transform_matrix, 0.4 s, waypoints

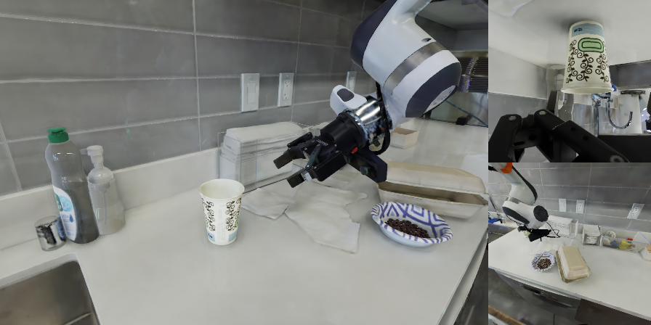R 547 129 139, 42 73 -53, -87 50 0, 89. Camera 230 488 345, 72 -59 -36, -63 -78 2
matrix: -0.262 -0.868 0.422 0.547 -0.462 0.497 0.735 0.129 -0.847 -0.002 -0.532 0.139; gripper: 0.089

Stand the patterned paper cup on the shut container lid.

matrix: -0.263 -0.869 0.419 0.583 -0.466 0.495 0.734 0.192 -0.845 -0.002 -0.535 0.084
